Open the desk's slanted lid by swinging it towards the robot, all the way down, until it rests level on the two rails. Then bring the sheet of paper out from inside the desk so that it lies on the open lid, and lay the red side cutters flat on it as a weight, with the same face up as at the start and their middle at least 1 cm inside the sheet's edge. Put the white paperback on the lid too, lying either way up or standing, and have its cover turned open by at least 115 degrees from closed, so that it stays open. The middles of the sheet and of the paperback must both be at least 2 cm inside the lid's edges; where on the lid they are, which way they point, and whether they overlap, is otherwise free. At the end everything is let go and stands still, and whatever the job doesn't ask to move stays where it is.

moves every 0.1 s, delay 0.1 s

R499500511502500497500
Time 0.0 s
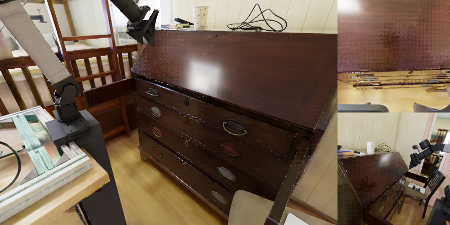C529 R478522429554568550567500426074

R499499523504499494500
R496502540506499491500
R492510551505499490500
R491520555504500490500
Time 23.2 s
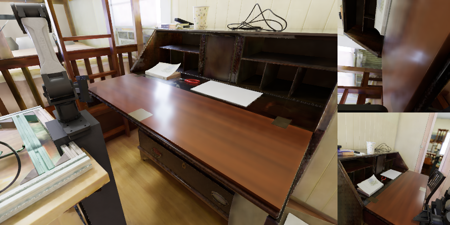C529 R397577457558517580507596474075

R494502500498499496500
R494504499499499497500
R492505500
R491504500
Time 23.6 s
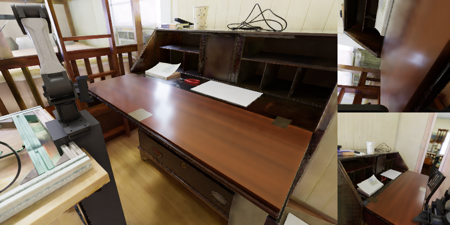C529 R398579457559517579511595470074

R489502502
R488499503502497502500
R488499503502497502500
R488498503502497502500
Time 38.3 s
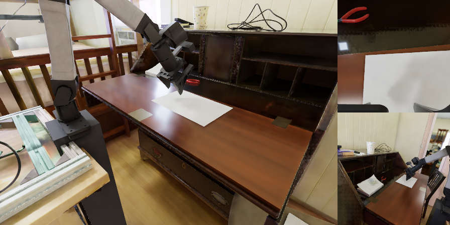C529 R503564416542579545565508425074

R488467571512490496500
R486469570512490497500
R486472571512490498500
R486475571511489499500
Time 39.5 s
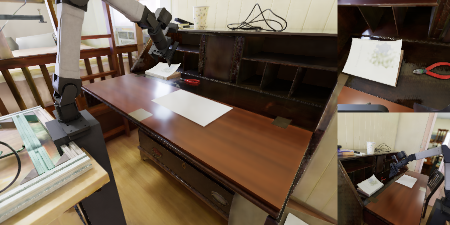C529 R491550468525566571585520451074

R498490514504498499500
R497490513504498499500
R497490512504499499500
R497491512503499499500
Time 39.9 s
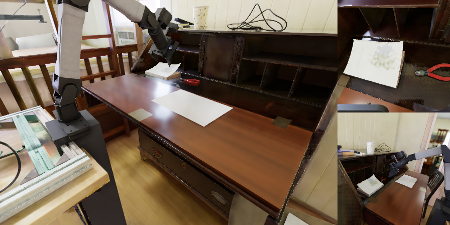C529 R491550469525566571585520452074

R497491511503499499500
R498492509503499499500
R500495505
R500498502
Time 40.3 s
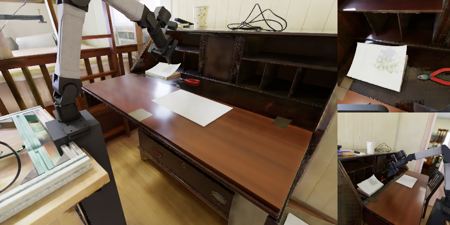C529 R491548471525564573586521453074

hold
hold
hold
R504501503502501504500
R507501505504503508500
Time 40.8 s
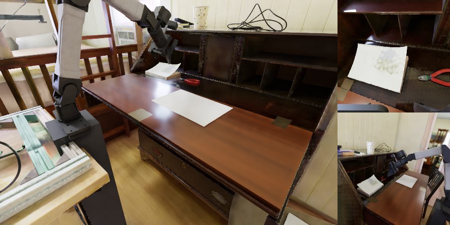C529 R491547472524563574586522453074

R514503510508507515500
R518505512511510521500
R525505511513513525500
R526505509514515528500
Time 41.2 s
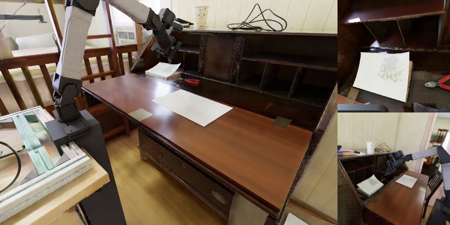C529 R495549478520559579578540451074

R524503511514515529500
R521502512514514530500
R521502513515514530500
R522503512515514530500
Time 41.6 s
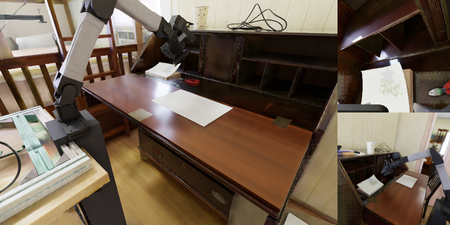C529 R502550483517551584560562449074

R523504510514514531500
R523504509513514532500
R524504509513514532500
R525503510514514531500
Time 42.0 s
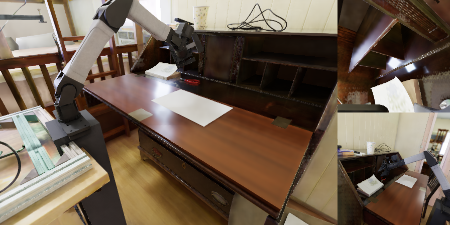C529 R510551490516541590530585456074

R525505511513514530500
R524509511511513529500
R521516513507510522500
R519522516503507516500
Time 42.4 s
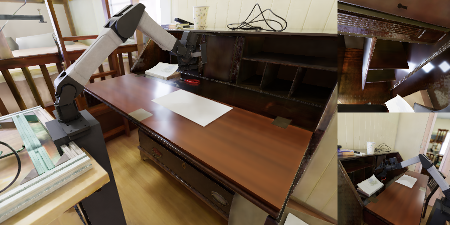C529 R517553496518532593504594467074

R513522518501505509500
R507520518500504505500
R497514518499503503500
R488508520499502502500
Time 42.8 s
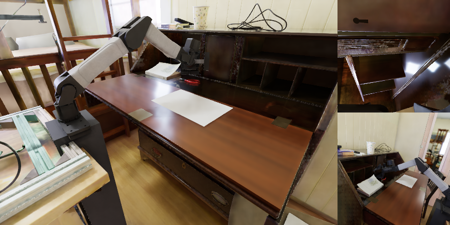C529 R520559501518532593496595468074

R488504516
R492504512
R499505505499503500500
R503506501498504500500
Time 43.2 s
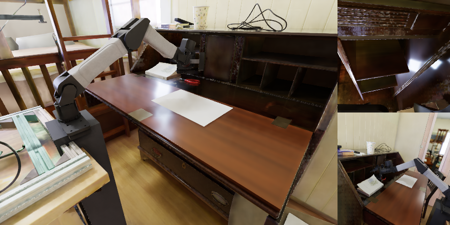C529 R514559507517531594496595469074

R504506499498504501500
R504506498498503501500
R503506498498503501500
R502506498498502500500
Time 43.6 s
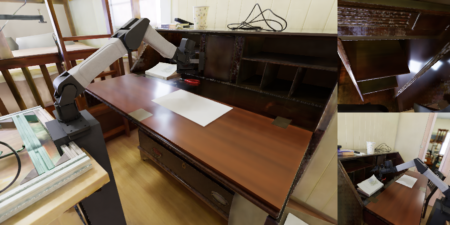C529 R515559507518531593496595469074

R502506498
R501506498
R501505498
R500505498
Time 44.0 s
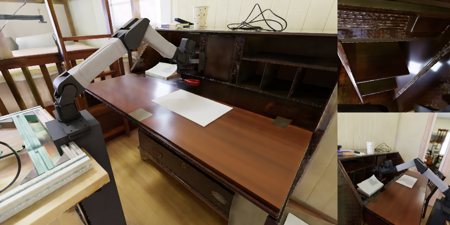C529 R516559507519532593496595468074

R499505499
R499504499
R499504499
R499503499
R499503499
R499503499
R499503499
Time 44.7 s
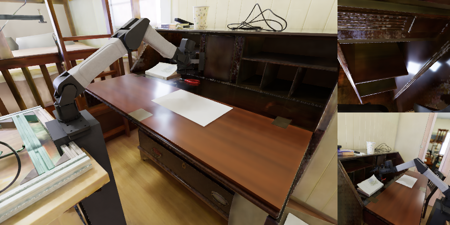C529 R516560507520533592495595468074

R499502499
hold
hold
hold
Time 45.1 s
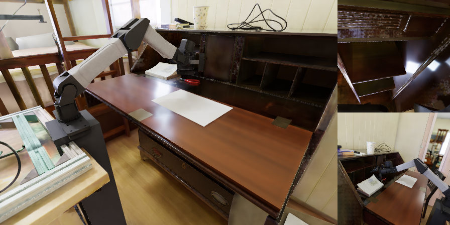C529 R515561506519533592495594467074

hold
R499494500
R498489500501498500500
R495482498501496500500
R493474498501495500500
R491463496503493498500
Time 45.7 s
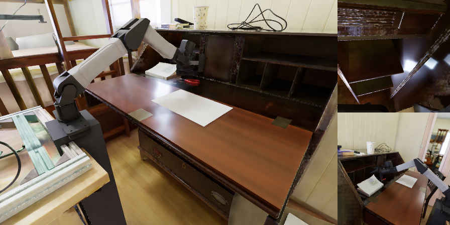C529 R514562506517536592493593465074

R488453494503492497500
R485446489505491496500
R483438484506491495500
R479438479506490495500
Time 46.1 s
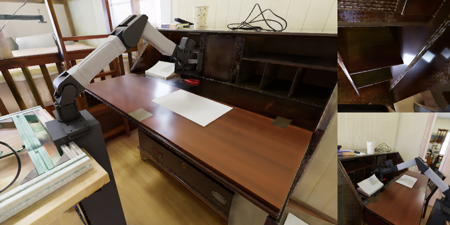C529 R509557503510538592494593463074

R476442477506490496500
R475452474505491497500
R476459471505493497500
R476466469504494497500
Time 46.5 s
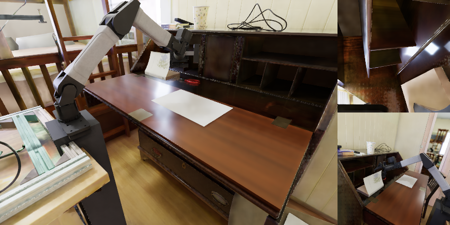C529 R501549498503536593497593464074

R478469469505494497500
R479473470505495496500
R480477470505496496500
R481483471505498496500
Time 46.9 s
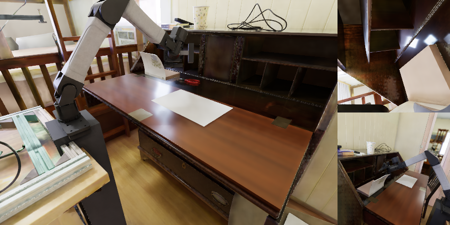C529 R490547488497536593499593464074

R482487472505499496500
R484493474504500497500
R486496476503500497500
R490499479503500497500
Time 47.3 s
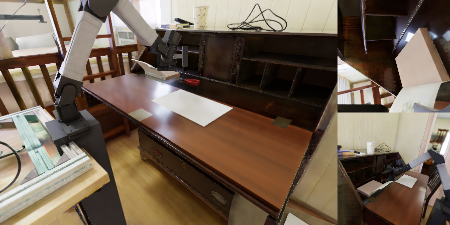C529 R483551481496535594500594465074

R492499481504500497500
R498492487504501497500
R502485492503501497500
R506479496504501496500
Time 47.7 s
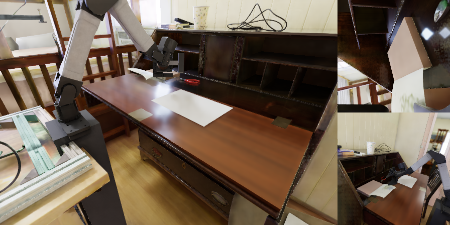C529 R479556477496536593499593464074

R508477497505501496500
R507478497504501496500
R507479497504501496500
R506482498503500497500
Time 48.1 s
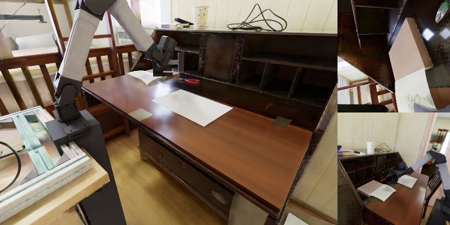C529 R480553476497534594501594466074

R503490499
R502496500
R501499501
R502499501
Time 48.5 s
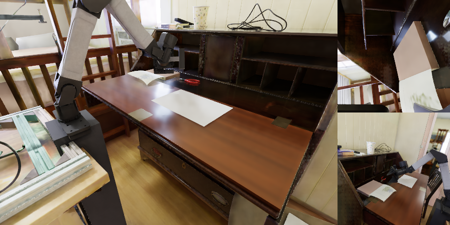C529 R480551476497533594502594467074

R502498501
R502498501
R502498502
R502498502
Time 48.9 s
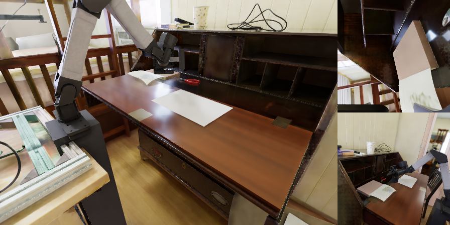C529 R480551476497533594502594467074

R502498502
hold
hold
hold
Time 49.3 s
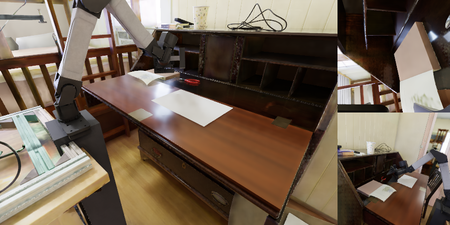C529 R481550476497532595503595468074

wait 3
R505495501
R510489503
R519480507500501497500
R524476509499500495500
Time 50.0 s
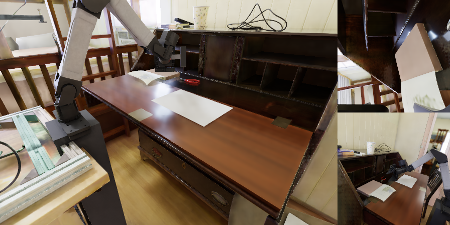C529 R483546477497533594502594467074

R520488516495500488500
R516502522492500481500
R512519527487501476500
R508530532484501474500
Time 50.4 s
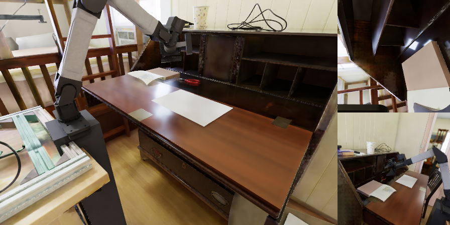C529 R491539481503538592515591462074

R505534535483501472500
R508534533483501471500
R512533531482502470500
R514532530482503470500
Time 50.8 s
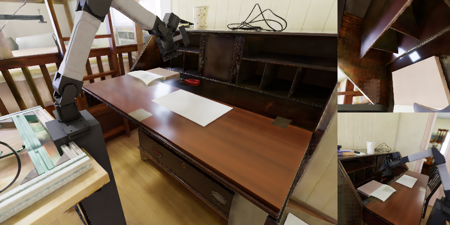C529 R491543492514550586539577449074

R513532529481503470500
R512532529481503471500
R512533528481503471500
R512533527481503471500
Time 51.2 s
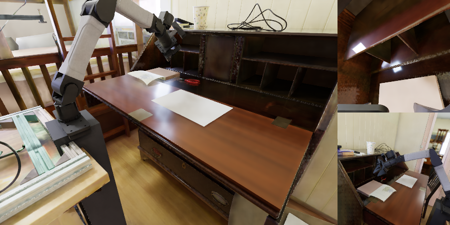C529 R494547503530556578558554439074

R512533526480503471500
R511532526480503471500
R512531525481503471500
R512532524481503472500
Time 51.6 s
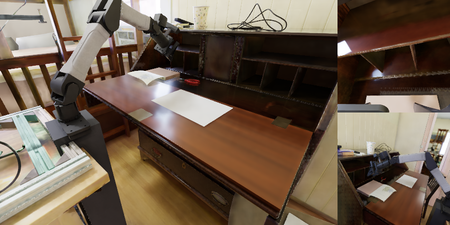C529 R497552513546556569570525433074

R514536521484503479500
R517540519487503484500
R517543514490502491500
R515544511492502495500
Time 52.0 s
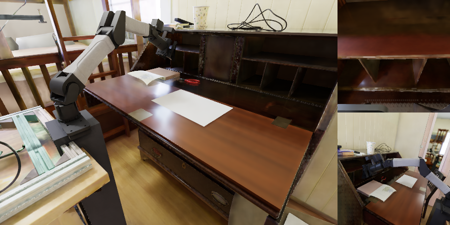C529 R501557520557553563572506430074

R508543507495501498500
R503541504497501499500
R499536501497501500500
R496537498495501501500
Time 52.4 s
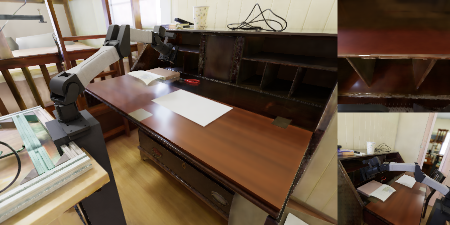C529 R505563524559552562571503430074

R495542495493500502500
R495543495493500502500
R494542495493500502500
R493539496493500502500
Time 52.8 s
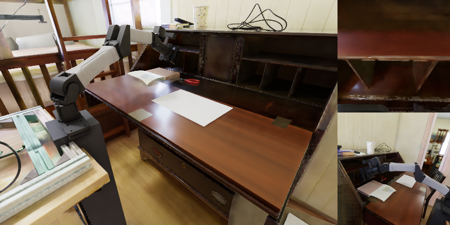C529 R505564524560551562571502430074

R493538495493500502500
R494536495494501502500
R494536495494501502500
R496531495494501502500
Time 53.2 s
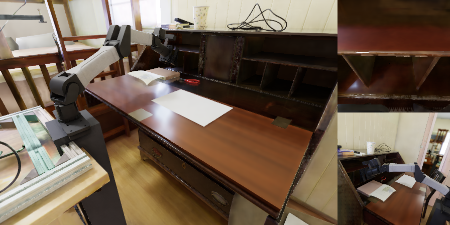C529 R505568523560553561571501430074

R497520498497500501500
R497508500
R498499501
R498495501
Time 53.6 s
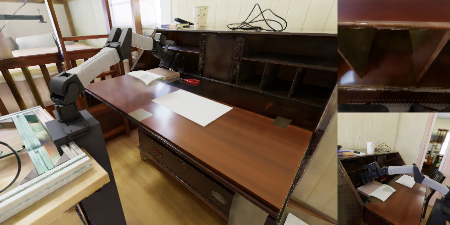C529 R505574522559555559570500429074

R498495501
R497495501
R498495501
R498496501
R498496501
R498496501
R498496501
R498496501
R498496501
R498496501
R499496501
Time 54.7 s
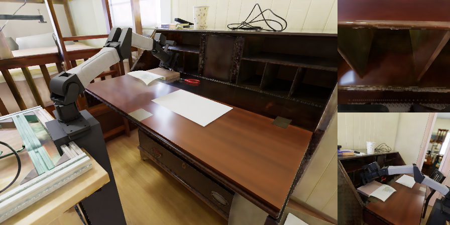C529 R505574522559555559570500429074

R499496501
R499496501
R499496501
R500497501
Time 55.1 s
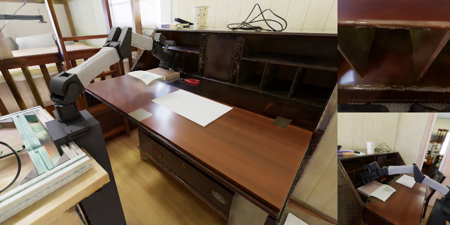C529 R504574522559555559571499429074

R500497502
R497499499500500501500
R495500496499500502500
R490501491497500504500
R488502488496501505500
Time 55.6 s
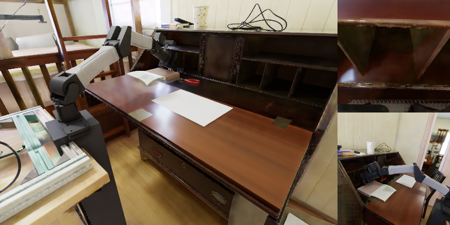C529 R503574521558557558571499430074

R484503483492501509500
R481504479489501513500
R479504479489501513500
R479504482492501512500
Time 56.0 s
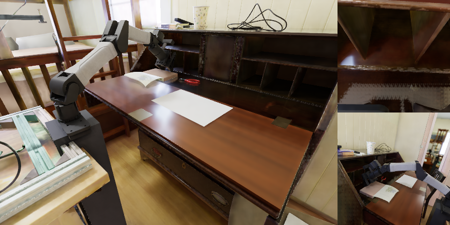C529 R496573513552571549571496430074

R477505482493502512500
R474507480492502513500
R473508479492502513500
R473509478492502514500
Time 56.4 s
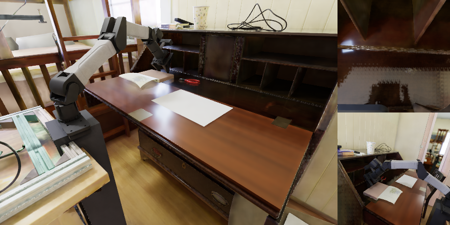C529 R490572506545579541571496430074

R473510477493502512500
R472510477495502510500
R471511475497502507500
R471511476499502505500
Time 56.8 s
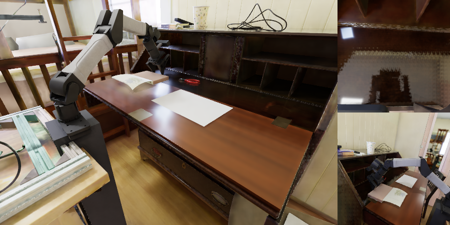C529 R480572498538586535572497430074

R470511474499502505500
R470512473499502505500
R471512473499503504500
R471512472498503504500
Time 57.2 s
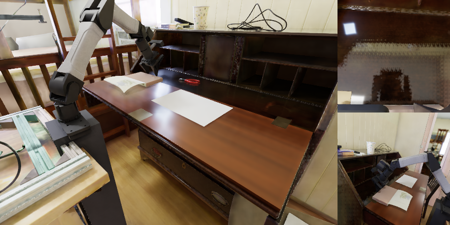C529 R471571490537586536572498431074

R477513477498503504500
R484514483498503504500
R492515490498503503500
R496515493497502503500
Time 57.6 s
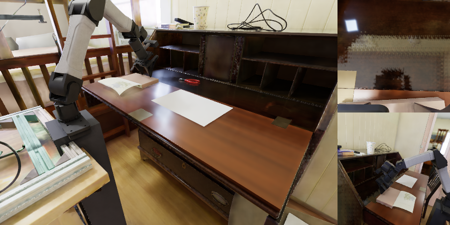C529 R466571485536586536571500430074

R497514495497502502500
R498514496497501502500
R498514495497501502500
R497514496497501502500
R498514495497501502500
R498514496497501502500
R501511498497501502500
R503509501497501502500
R508498506498501502500
R513488512
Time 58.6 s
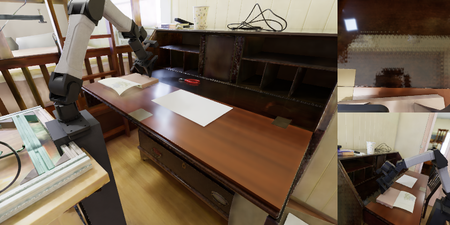C529 R465570483535588533571499430074

R522477518502503499500
R529466521505506496500
R538471515506513492500
R546481508507521489500
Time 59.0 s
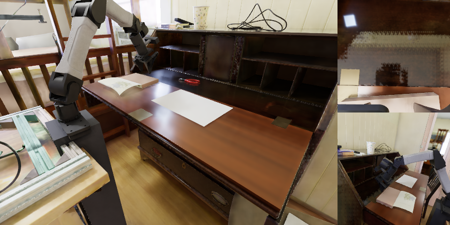C529 R466562487535588533570498429074

R554494497505528487500
R559497492505532486500
R562496491506533484500
R562494492507534483500
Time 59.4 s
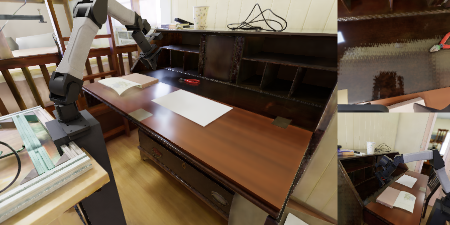C529 R477562484551583524551493415074

R561492492508534482500
R561491492508534482500
R561490491508534482500
R561490489508534482500
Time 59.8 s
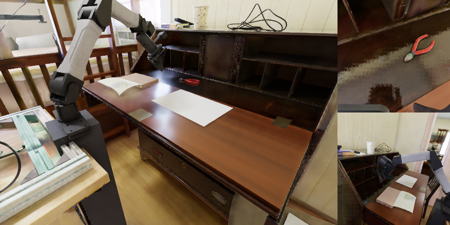C529 R490561481567574509524490403074

R560491487508534482500
R560492487508534482500
R552492489508530483500
R545492491508525485500
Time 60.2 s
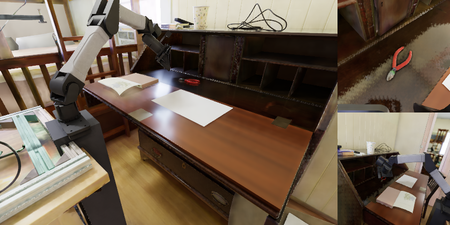C529 R502560477576564490494491401074

R536493494507518488500
R530493497507514490500
R524495497505510492500
R521497497504508494500
